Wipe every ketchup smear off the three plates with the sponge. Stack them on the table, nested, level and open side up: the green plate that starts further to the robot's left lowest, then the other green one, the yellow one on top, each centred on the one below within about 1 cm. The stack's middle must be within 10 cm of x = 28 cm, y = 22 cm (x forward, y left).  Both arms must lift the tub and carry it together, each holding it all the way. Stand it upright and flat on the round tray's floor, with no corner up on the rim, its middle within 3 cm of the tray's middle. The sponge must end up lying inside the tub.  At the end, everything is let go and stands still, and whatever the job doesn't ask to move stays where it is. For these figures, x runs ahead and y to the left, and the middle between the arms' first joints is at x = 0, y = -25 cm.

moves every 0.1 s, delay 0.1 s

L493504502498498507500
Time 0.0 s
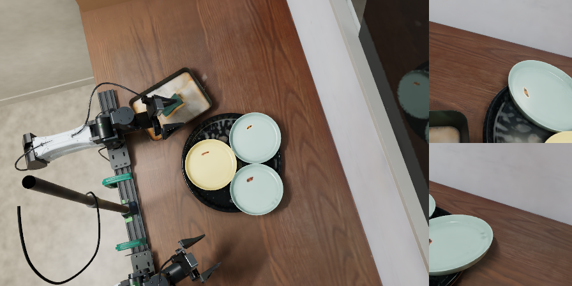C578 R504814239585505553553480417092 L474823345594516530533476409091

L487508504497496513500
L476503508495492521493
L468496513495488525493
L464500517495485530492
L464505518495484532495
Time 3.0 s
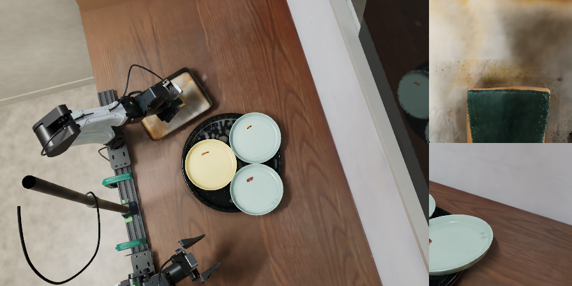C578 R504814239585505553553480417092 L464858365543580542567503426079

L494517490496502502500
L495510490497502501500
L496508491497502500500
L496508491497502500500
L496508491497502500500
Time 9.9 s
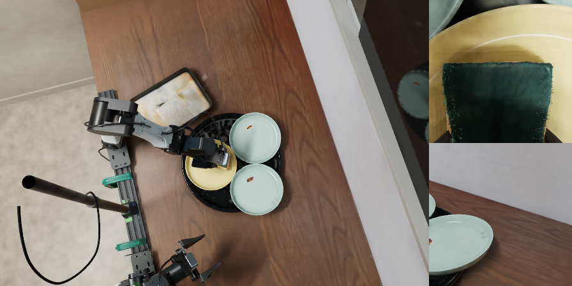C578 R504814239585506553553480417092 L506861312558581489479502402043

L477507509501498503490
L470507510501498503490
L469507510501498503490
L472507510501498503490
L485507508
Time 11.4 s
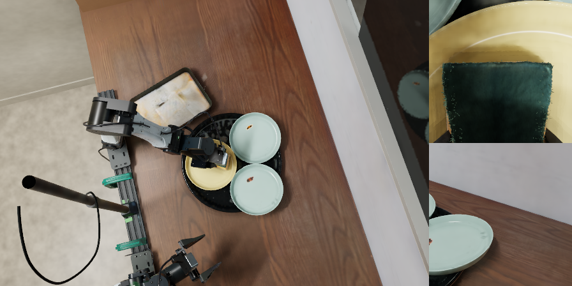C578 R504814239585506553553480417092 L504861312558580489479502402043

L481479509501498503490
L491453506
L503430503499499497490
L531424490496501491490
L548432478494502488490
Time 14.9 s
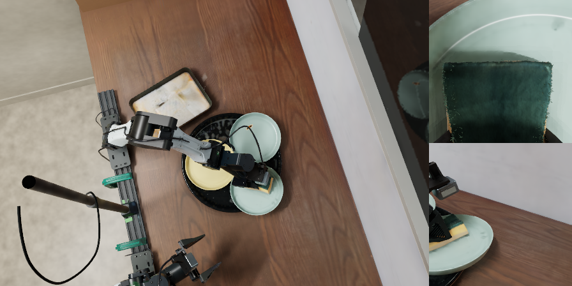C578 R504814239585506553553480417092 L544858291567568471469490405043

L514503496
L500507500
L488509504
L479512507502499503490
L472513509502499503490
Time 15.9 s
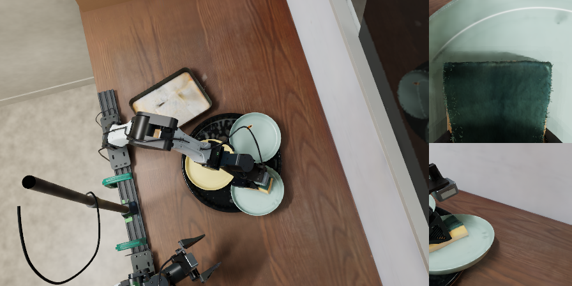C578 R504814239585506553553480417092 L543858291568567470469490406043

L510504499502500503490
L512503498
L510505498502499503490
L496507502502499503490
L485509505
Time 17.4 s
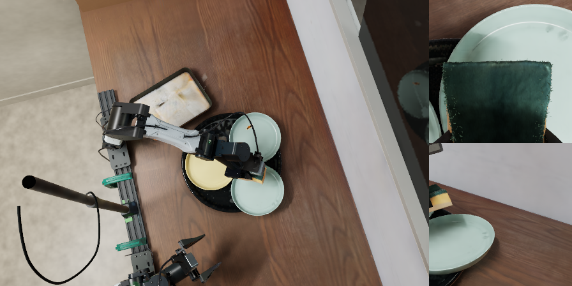C578 R504814239585506553553480417092 L535836303565573479478492403043

L491484581518477498490
L489495575517478499490
L487503559514483501490
L485507548512486502490
L487504532509491501490
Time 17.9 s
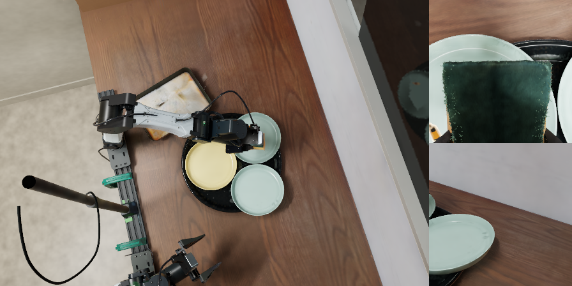C578 R504814239585506553553480417092 L534833325568573505500506400043

L489502521507495501490
L490499515506497500490
L491499514505497500490
L490499513504497501490
L490499513504497501490
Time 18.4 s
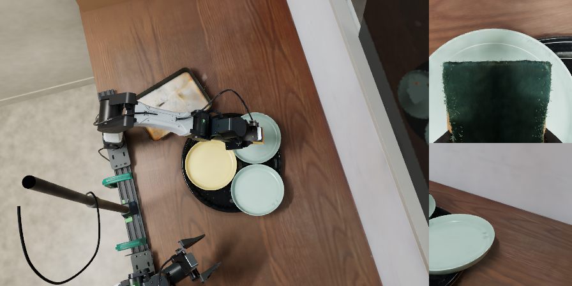C578 R504814239585506553553480417092 L533834329567573511505510401043

L492498511504498500490
L494499507
L497500503
hold
hold
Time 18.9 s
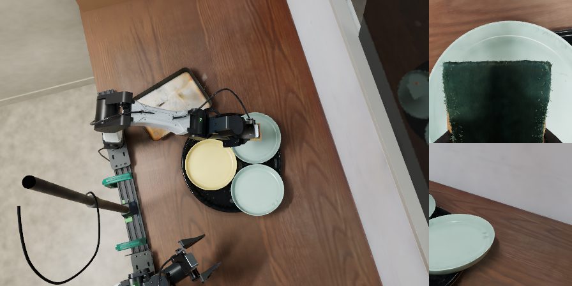C578 R504814239585506553553480417092 L531833331567573514506514401043

hold
hold
L503511504
L506522509
L510541515
L511561517500501504490
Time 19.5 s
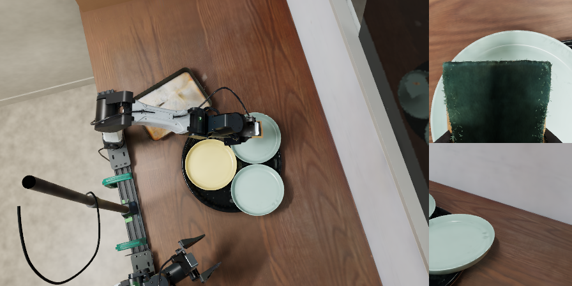C578 R504814239585506553553480417092 L534834335571568517509514401043

L506570512499502507490
L502566506499502507490
L502550500498503505490
L501541498498503504490
L500529497498503504490
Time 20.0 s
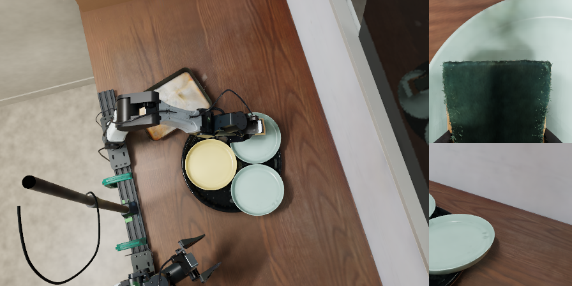C578 R504814239585506553553480417092 L537853340569570518510516402043

L498522496498502504490
L506516496498502503490
L515513496497502503490
L522510497497502502490
L526504497498502501490
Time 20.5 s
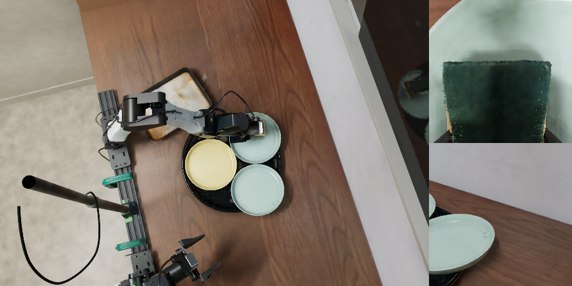C578 R504814239585506553553480417092 L539856340568571518509516402043

L512506496498502501490
L498511495498502502490
L487514495498502502490
L480514494498502502490
L479511494498502502490
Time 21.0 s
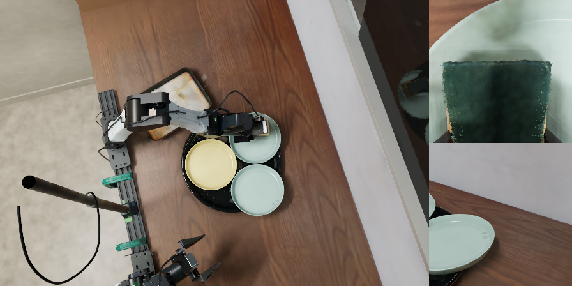C578 R504814239585506553553480417092 L540856341568571518509516402043

L481511494498502503490
L494509495498502503490
L505507496498502502490
L514505496498502502490
L521504497498502502490
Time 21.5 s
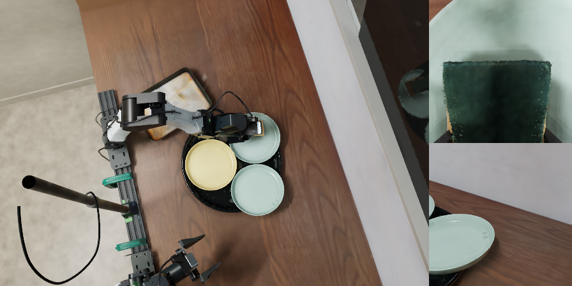C578 R504814239585506553553480417092 L537857340568571518509516402043

L524504497498502501490
L521506497498502502490
L506509496498502502490
L494511495498502501490
L486512495498502502490
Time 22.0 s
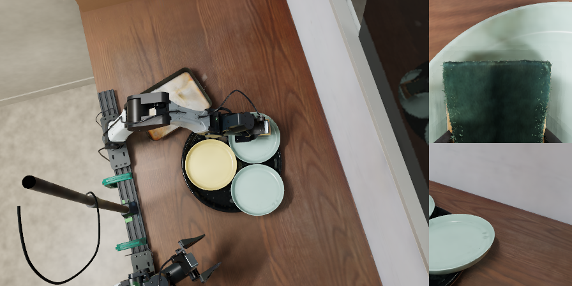C578 R504814239585506553553480417092 L542856341568571518509516402043

L481512494498502502490
L483497493498502503490
L487484492498502503490
L489459489
L491439487498501499490
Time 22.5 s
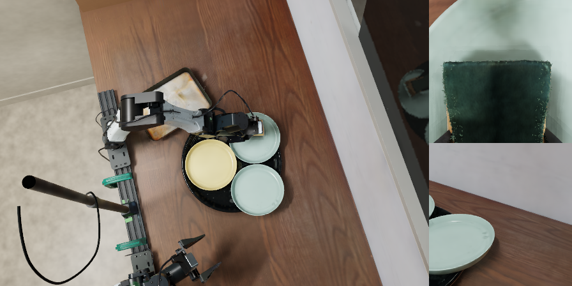C578 R504814239585506553553480417092 L535855340565574518508516402043

L477436495497497497490
L466440503495492495490
L448464513494488497490
L435491520493485501490
L428508527493482504490
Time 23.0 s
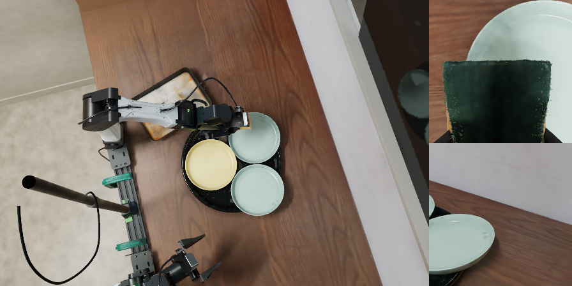C578 R504814239585506553553480417092 L516832343565573520517512402043

L428510528492482505490
L430508527492482503490
L431508527493482502490
L432512523492484502490
L434515521492486502490
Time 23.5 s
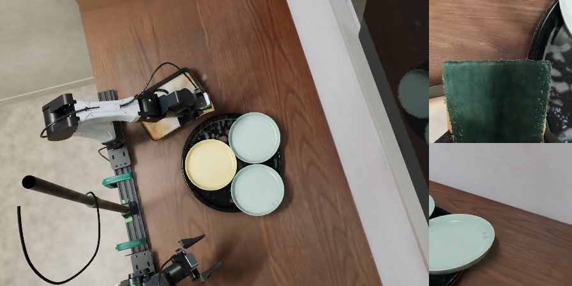C578 R504814239585506553553480417092 L483835356554578532542508410043

L445516516492489502490
L454516512493493502490
L468514505493497502490
L477512501494500502490
L490508496495503501490
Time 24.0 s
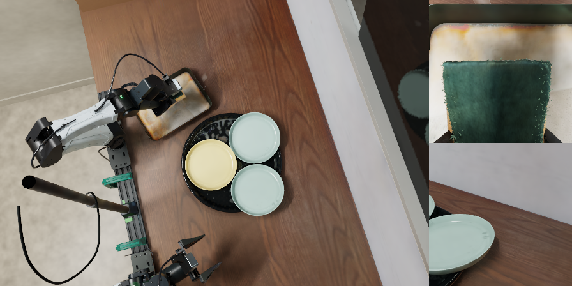C578 R504814239585506553553480417092 L462839364547580538558505419043

L498506494495504501490
L502506492495504501490
L502506493496503501490
L501505494496502501490
L501505493496502501490
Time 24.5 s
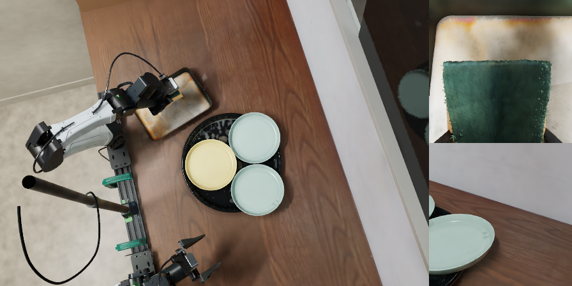C578 R504814239585506553553480417092 L461839364547580537557504418043

L501504494497502501490
L502503496
L501502498
hold
hold
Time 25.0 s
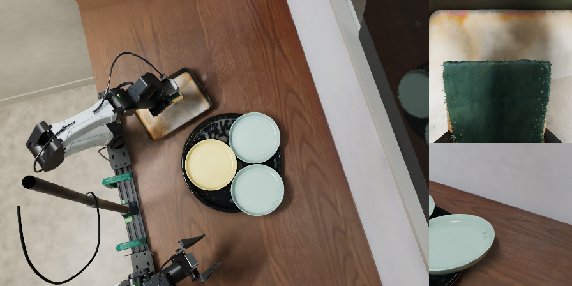C578 R504814239585506553553480417092 L461840363547582534556502417043

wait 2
L498512499499500501490
L497525497498500502490
L494545494497500503490
L491556492497500504490
L491551492497500503490
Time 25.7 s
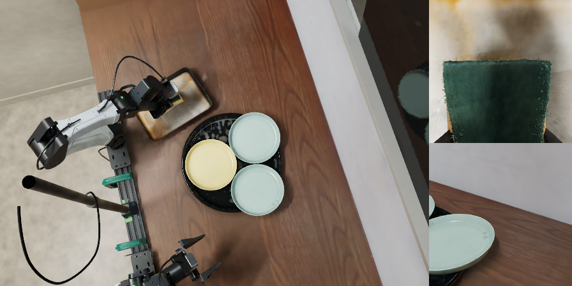C578 R504814239585506553553480417092 L461852362545583532556502417043

L492542493498500502490
L496529496
L497522497
L503506502501500499490
L505497504501500499490
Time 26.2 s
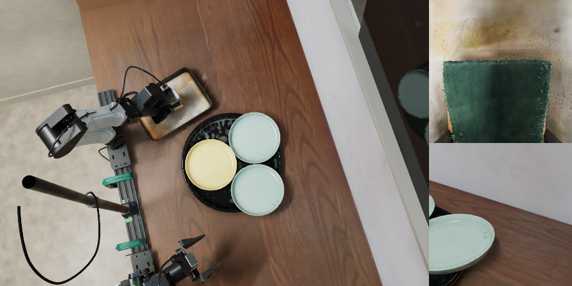C578 R504814239585506553553480417092 L461862362547582533556501417043

L502497503
L503497503
L503497502501500499538
L503497502501500499538
L502498502501499499530
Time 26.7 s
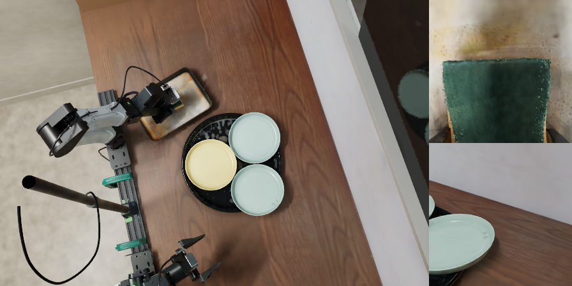C578 R504814239585506553553480417092 L461862362547582533555501417078

L501498502
L501498502
L501498502
L501499502
L501499502
L501499501
L501499501
hold
L505478505502500498500
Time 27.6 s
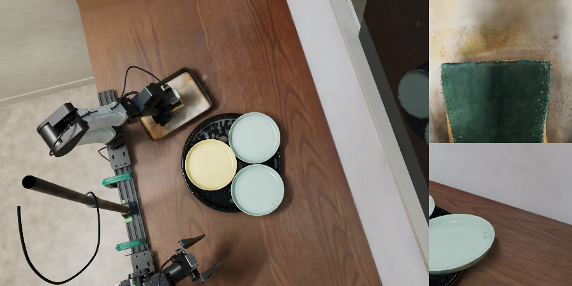C578 R504814239585506553553480417092 L461862363547582533556501417079

L510458509504500496500
L509440507504500496500
L505436502502501498500
L518441496498504499488
L537443495496507498488
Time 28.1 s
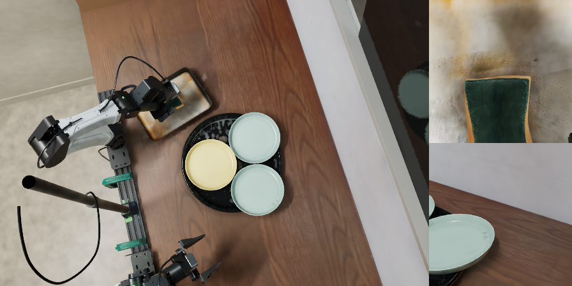C578 R504814239585506553553480417092 L462845362547583532555501416077

L557454493494509498478
L566468490491511498483
L570479488489512499479
L572484486488513498487
L573489485488513497489
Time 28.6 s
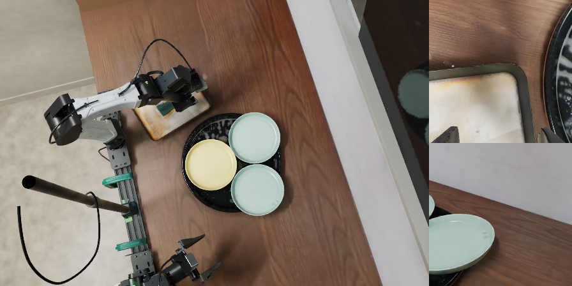C578 R504814239585506553553480417092 L491829361551585516541493409040

L572496483487514497494
L563504484488513498500
L555506485490512497500
L541503488492509497500
L532500490494508497500
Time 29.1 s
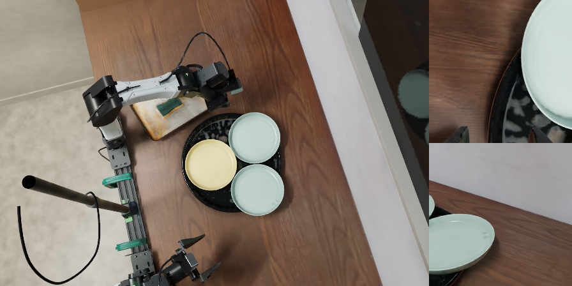C578 R504814239585506553553480417092 L516832357552585498528481406034

L519497493495506497500
L510497494497504498500
L504497495498503498500
L504496496498503498500
L503497496498503498500
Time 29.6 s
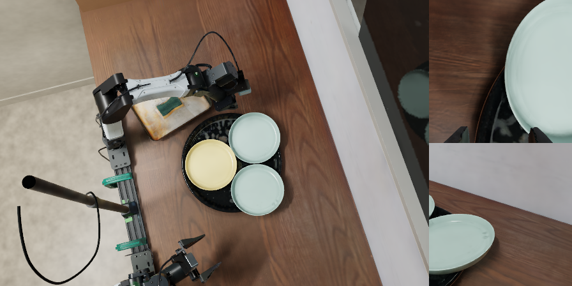C578 R504814239585506553553480417092 L520833356553585495525479406034

L503497497498503498500
L503497498
L503498499
hold
hold
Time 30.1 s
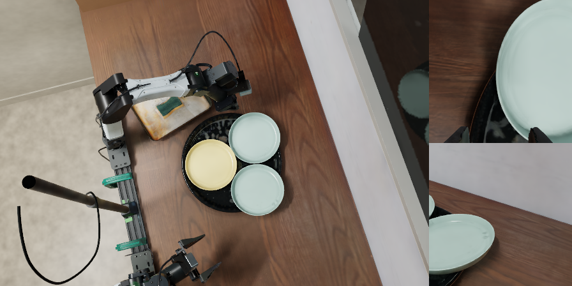C578 R504814239585506553553480417092 L520832355554584492523476406034

hold
hold
hold
L505510500
L511520498
L516537495
